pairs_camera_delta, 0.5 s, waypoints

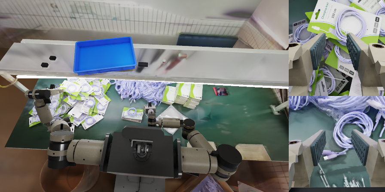R 42 87 1314, -3 -16 99, 100 -2 3, 37. L -679 -46 1190, 3 -13 99, 100 7 -2, 29. Camera 1242, 2 -50 -87

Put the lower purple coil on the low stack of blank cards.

R: position x=-1 y=-16 z=+56 rotation rx=+0.1 ry=+0.2 rz=-0.1 grip=-2 | L: position x=+0 y=+0 z=+0 grip=+1
